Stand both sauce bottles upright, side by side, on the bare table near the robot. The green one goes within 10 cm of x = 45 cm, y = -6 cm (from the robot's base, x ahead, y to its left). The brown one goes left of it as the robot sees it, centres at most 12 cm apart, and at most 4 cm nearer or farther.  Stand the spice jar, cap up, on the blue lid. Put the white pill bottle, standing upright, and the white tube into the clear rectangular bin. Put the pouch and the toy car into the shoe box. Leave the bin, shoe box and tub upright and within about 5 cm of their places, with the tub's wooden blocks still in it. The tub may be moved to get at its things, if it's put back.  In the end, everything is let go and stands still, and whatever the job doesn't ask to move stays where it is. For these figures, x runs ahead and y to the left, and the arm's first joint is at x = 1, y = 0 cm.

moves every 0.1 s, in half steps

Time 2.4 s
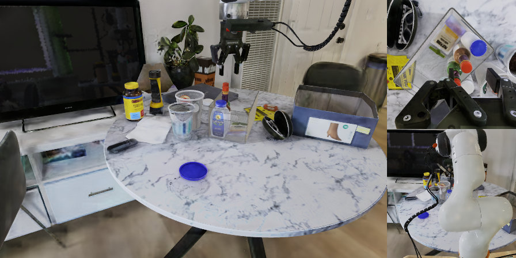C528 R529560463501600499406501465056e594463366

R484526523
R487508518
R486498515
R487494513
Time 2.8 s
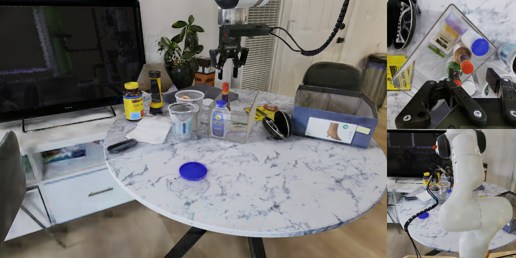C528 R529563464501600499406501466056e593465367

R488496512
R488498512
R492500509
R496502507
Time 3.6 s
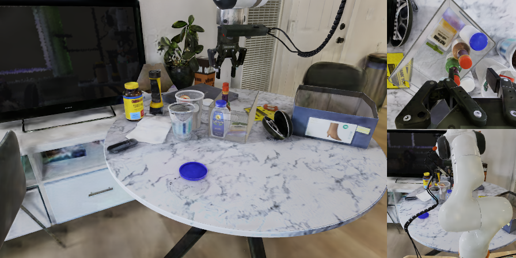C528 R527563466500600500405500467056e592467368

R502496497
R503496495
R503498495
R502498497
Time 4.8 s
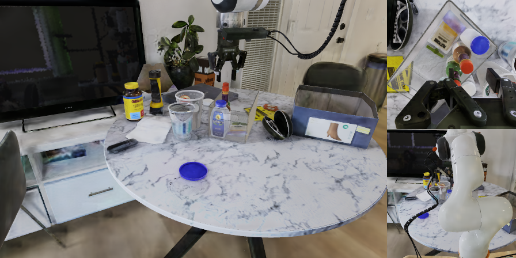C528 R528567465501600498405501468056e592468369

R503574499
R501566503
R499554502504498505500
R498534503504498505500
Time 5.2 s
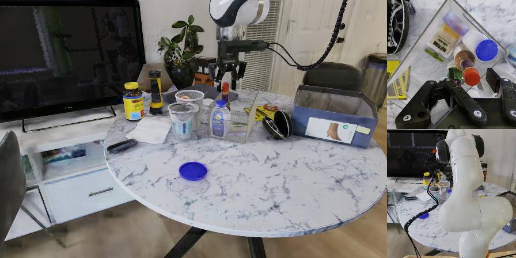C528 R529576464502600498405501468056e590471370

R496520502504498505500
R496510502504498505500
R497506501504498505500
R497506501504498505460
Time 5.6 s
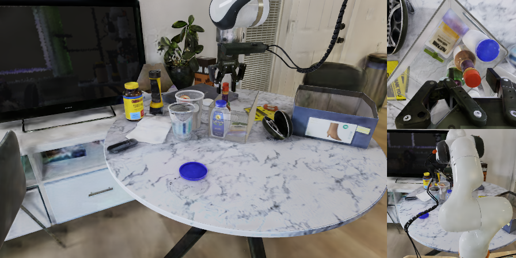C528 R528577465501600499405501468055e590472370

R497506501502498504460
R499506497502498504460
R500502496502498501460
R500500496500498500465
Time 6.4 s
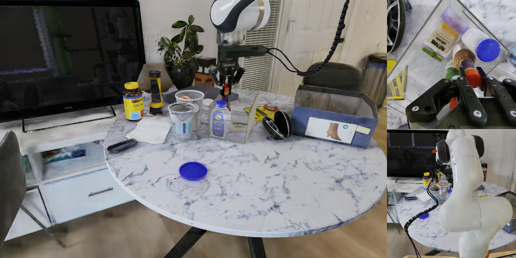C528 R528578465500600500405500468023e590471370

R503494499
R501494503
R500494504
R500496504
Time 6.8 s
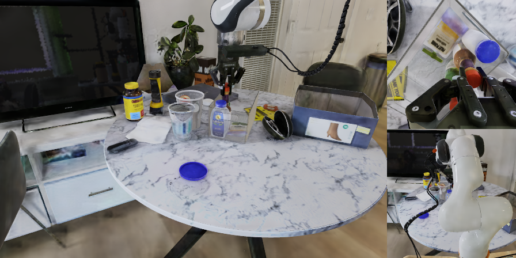C528 R528578464500600500406500467023e591471369

R500496504
R501498503
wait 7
R503486502
R505472499
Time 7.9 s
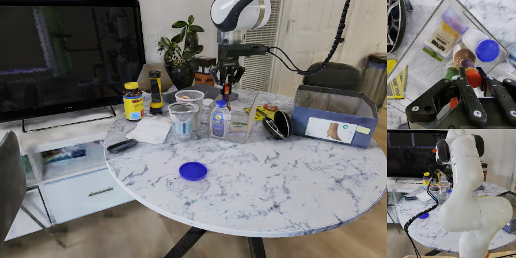C528 R528577465500600500406500467023e591470369

R510430495
R516392489
R527352479
R534326471
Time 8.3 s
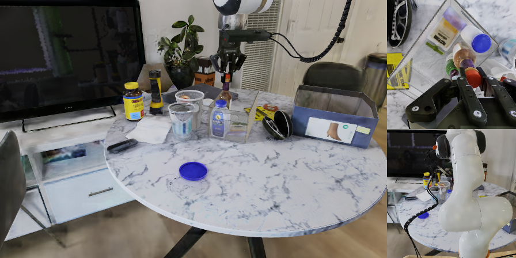C528 R528563465499600502406500467023e593464366

R546322458495500497490
R555330444495500497490
R576376413495500497490
R594420386495500497490
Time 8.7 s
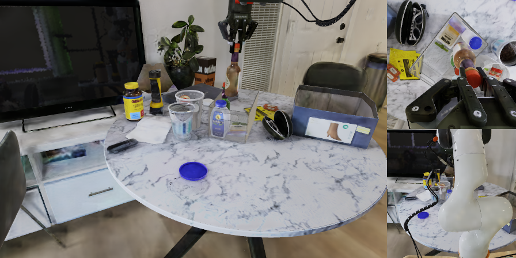C528 R535538460498600503406499467023e601450358

R613472358493500496490
R622504340495500497490
R625522335
R627526331
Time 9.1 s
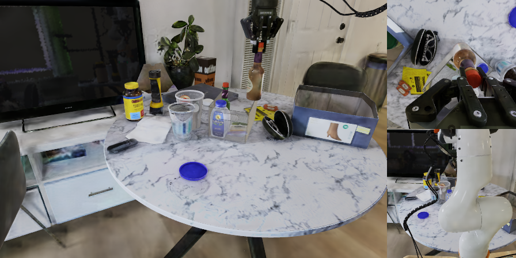C528 R551537441501600500406501466023e613436344

R625524330
R623518334
R621518337502504504490
R616520341502506504490
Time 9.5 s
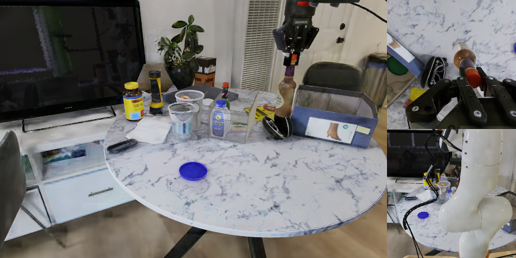C528 R569541419502600499407501464023e628428328

R602554361502508504490
R587586382502508504490
R564622417502508504490
R545644448502508504490
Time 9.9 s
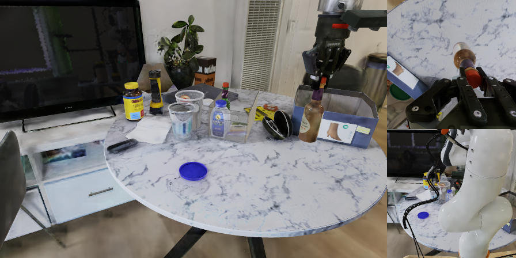C528 R581554401500600499407500464023e638426318

R526636476502508501490
R515624495500508500490
R504596512500508500490
R498576520500508500490
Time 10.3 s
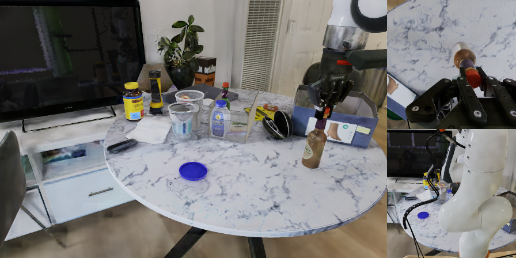C528 R585571396500600501407500464023e633427324

R495556520500508500490
R493546519497506501490
R492530516497506501490
R491518518499506502490
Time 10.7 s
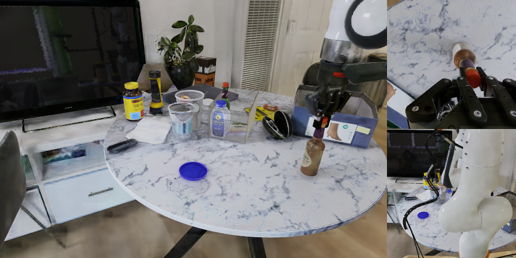C528 R585577397501600500406501465023e629428328

R489510519
R489506519
R490504517
R491506515
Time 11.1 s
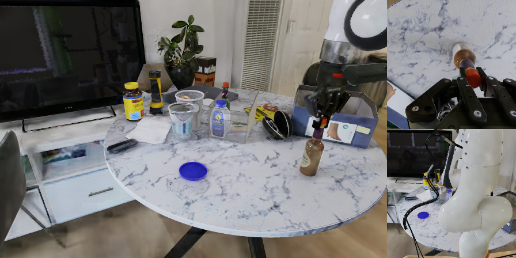C528 R585578397500600501406500466023e628428329

R491506515
R493504515
R497504510
R499502506
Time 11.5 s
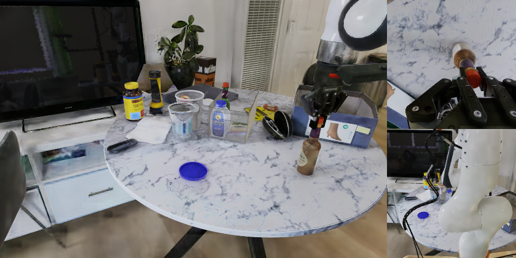C528 R584578399500600500405500467023e626429331

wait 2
R500498496
R500498496
R502498497
R502498497
R502498497
R502498497
R502498497
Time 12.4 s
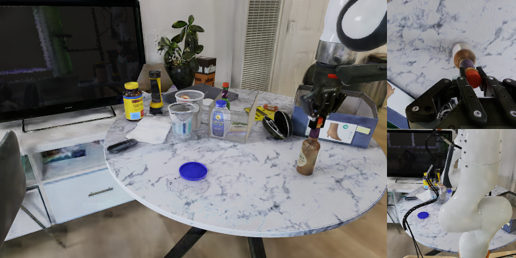C528 R584579399500600500406500467023e626429331

R502498497500500500529
R502498497500500500529
R502498497500500500529
R502498497500500500521
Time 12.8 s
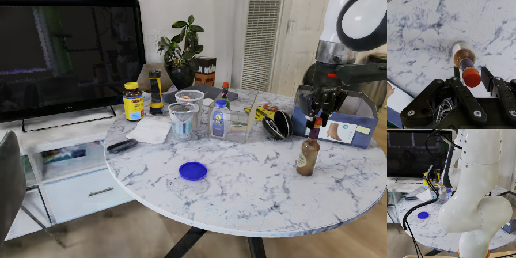C528 R583578399500600500406500467040e626429331

R502498497498500499512
R503500495
R503500495
R503500495
R503500495
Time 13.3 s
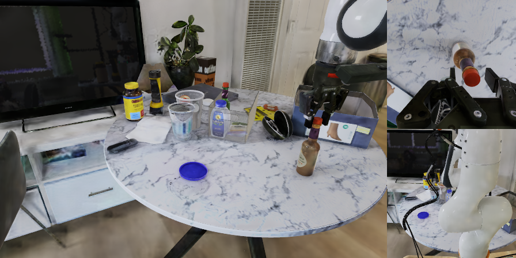C528 R583578399500600500406500467052e626429331

R503500495
R502500497
hold
hold
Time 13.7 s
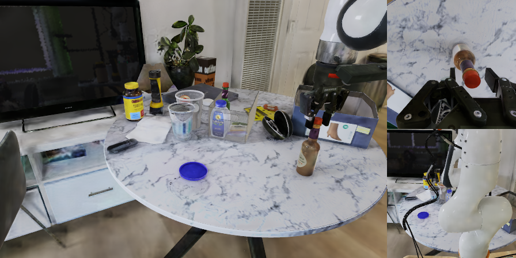C528 R584578399500600500406500467052e626429331

hold
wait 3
R500484500
R500468500
R494424510
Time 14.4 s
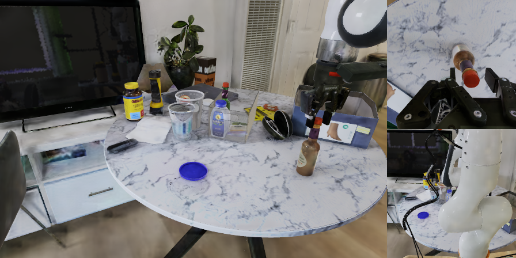C528 R584576398500600499406500467052e628428329

R488386521
R464374560504498500500
R444376593504496500500
R421414628503494499500
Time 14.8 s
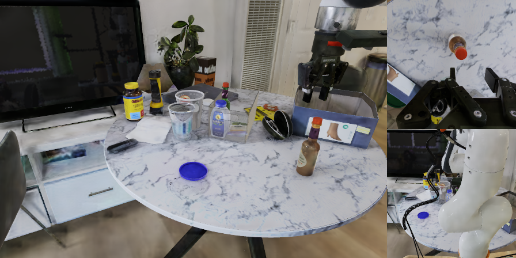C528 R579558405498600500406498465052e634427324

R405456650502492497500
R389492665499490495500
R378518672497490493500
R371530679495490492500
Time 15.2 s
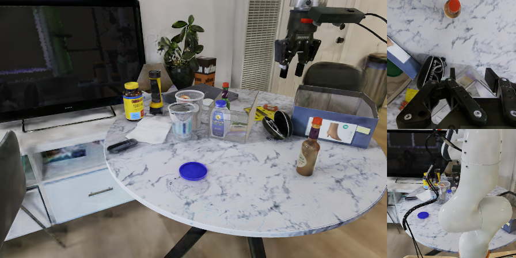C528 R566550425497600502408498461052e624430333

R367532682495490492500
R366530683496488495500
R367526686496488495500
R369524687498488496500
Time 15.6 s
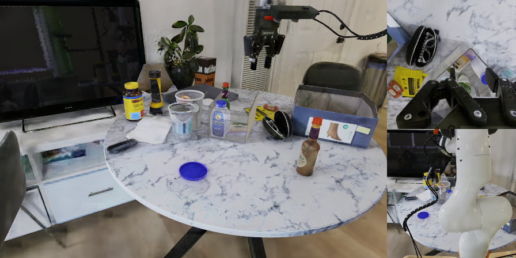C528 R550549447499600501410500457052e608441349

R372524689497490498500
R381540674498490499500
R385546669502490501500
R397552648507492504500
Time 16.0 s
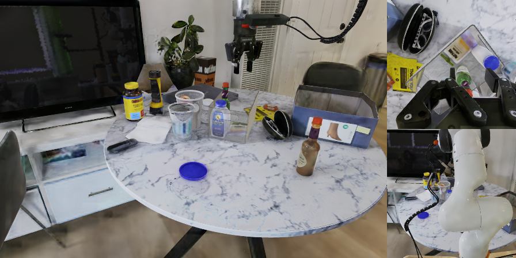C528 R540559462505600494412501453052e597459365

R403548631513494510500
R418528602514496511500
R448534560507498509500
R472538535
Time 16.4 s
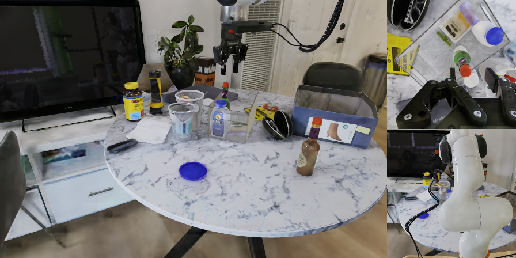C528 R531562474501600500413501451052e593473372

R483538525
R488532521
R488526516
R487524513
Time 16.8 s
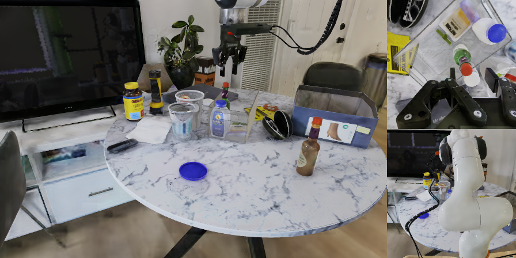C528 R531563475501600500413501452052e592475373

R487524513
R489522514
R492516514
R493506512
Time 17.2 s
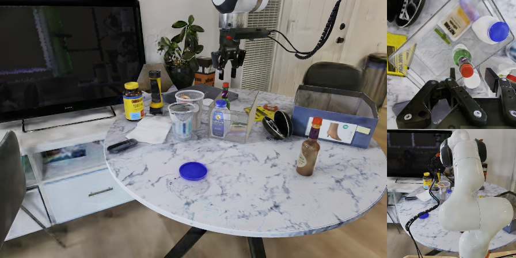C528 R530567476500600499413500452052e592478375

R494496506
R495490501
R498490499
R500494496
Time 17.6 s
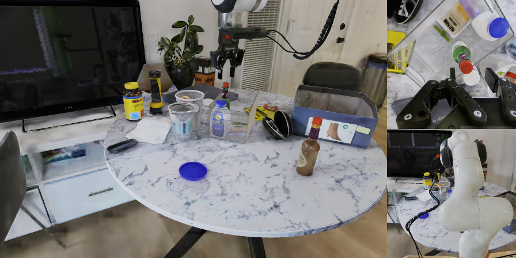C528 R529566477499600500413499451052e592480375

R503498495
R503500495
R503500495
R503500495
R503500495
R503500495
R503500495
R503500495
R502500497
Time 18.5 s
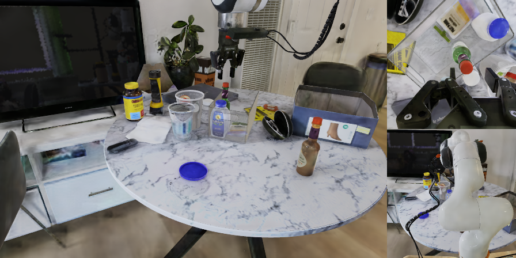C528 R529566477500600499413499451052e592480375

R502498497
R501496498
R501496498
R500496500
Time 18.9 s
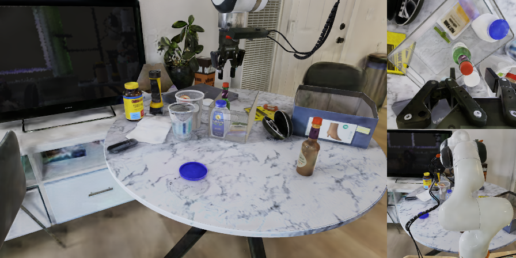C528 R529566476500600499413499451052e592479375

hold
hold
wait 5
R500514504
R500528504
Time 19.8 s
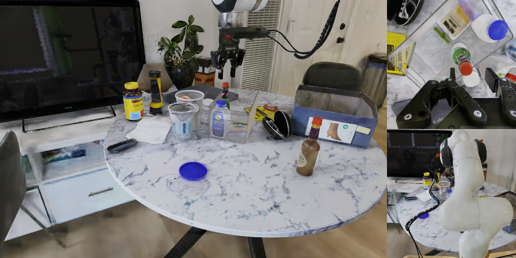C528 R530566476500600499413499451052e592479375

R501548505
R500564507
R498566508
R497564510
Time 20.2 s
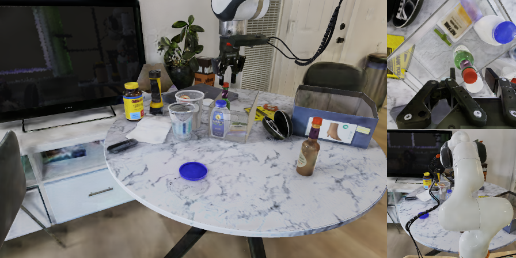C528 R531573476500600499412500452052e592480375

R494544510
R492528509
R490514508
R490508508
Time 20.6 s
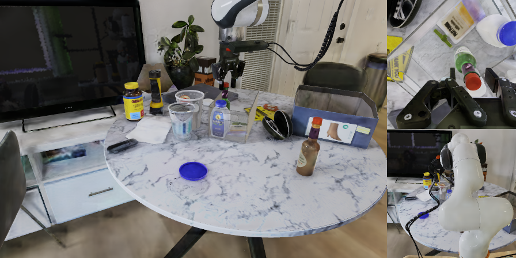C528 R531577476501600499412500452052e591482376

R490508508502498501460
R490508508502498501460
R492508509502498501460
R492508509502500501460
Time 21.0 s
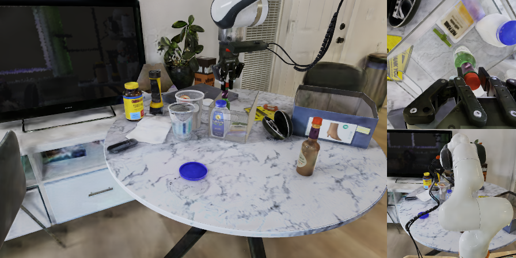C528 R530577476500600499413500452027e591482376

R495506509502500501469
R496504507502500501477
R497504505500500500477
R500504504500500500477
